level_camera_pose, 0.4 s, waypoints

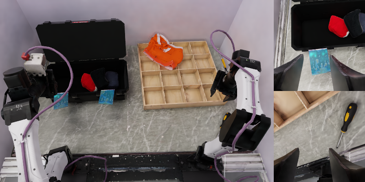R 396 773 450, 8 97 22, 90 3 -44, 56. L -338 656 433, -2 49 87, 100 1 2, 50. Camera 949, 2 85 52, 100 -2 0
R599693363508597522590503456056 L415664358498549587600501502050

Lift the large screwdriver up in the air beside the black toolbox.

R620706349508599511582500442055
